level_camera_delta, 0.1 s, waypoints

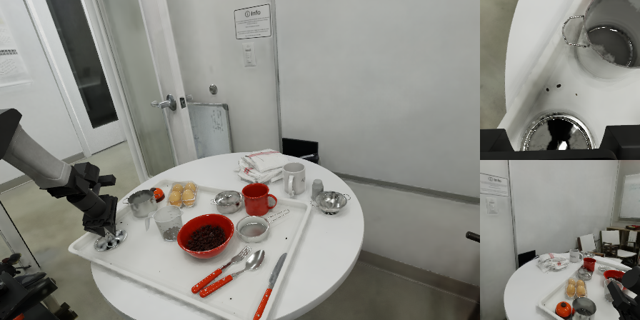R -484 526 662, -3 87 49, 100 1 5, 32. Camera 560, -5 43 90, 99 12 0

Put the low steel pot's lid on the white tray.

R500481509501500500499
